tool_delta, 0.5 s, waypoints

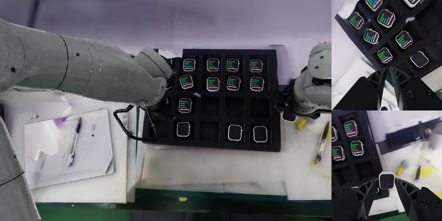R 222 767 186, 0 100 0, 96 0 -29, 37. L -135 779 220, -7 100 4, 71 7 -70, 17. Camera 846, -13 96 26, 99 14 0

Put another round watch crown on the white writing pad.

R500500500500500500493 L558641495492503535501
